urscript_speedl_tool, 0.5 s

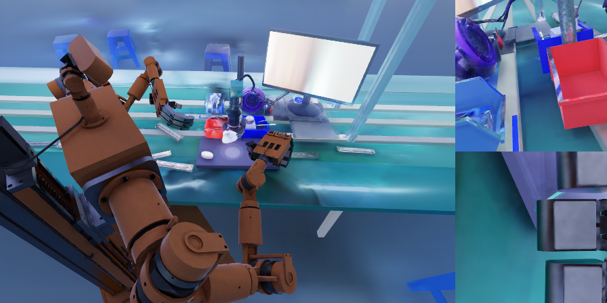R 193 828 731, -1 100 -7, -99 -2 -10, 12, tips -137 -58 125, -118 -79 114, -88 -100 114, -68 -126 102. L -246 743 1032, 75 37 55, 66 -31 -68, 121, tips -131 38 143, -217 178 106, -191 209 105, -162 233 93. Camera 845, 0 72 69, 100 0 0

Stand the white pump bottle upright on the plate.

speedl(in_tool([0.001, -0.005, -0.008, 0.00, 0.01, 0.00]), a=5) # right
rq_move(201) # right
set_thumb([0.003, 0.002, 0.003]) # right
set_index([-0.012, -0.014, 0.019]) # right
set_middle([-0.029, -0.028, 0.015]) # right
set_ring([-0.026, -0.026, 0.014]) # right
speedl(in_tool([0.000, 0.000, 0.000, 0.00, 0.00, 0.00]), a=5) # left
rq_move(0) # left
set_thumb([0.000, 0.000, 0.000]) # left
set_index([0.000, 0.000, 0.000]) # left
set_middle([0.000, 0.000, 0.000]) # left
set_ring([0.000, 0.000, 0.000]) # left
